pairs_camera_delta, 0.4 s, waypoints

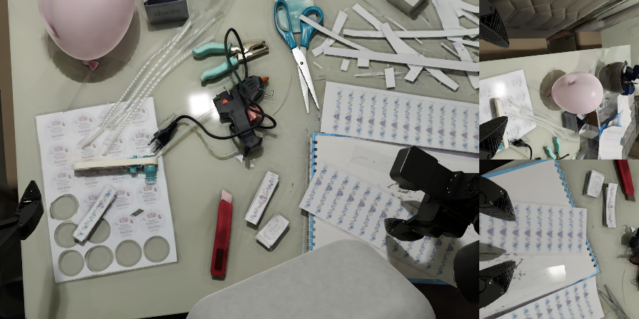R 256 73 1059, -31 6 95, 43 -88 20, 58. L -341 22 927, 9 -64 76, 99 11 -2, 92. Camera 1111, 0 -22 -98

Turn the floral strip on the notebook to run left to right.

R: position x=-8 y=+25 z=-4 rotation rx=-0.2 ry=+0.7 rz=+1.8 grip=+5
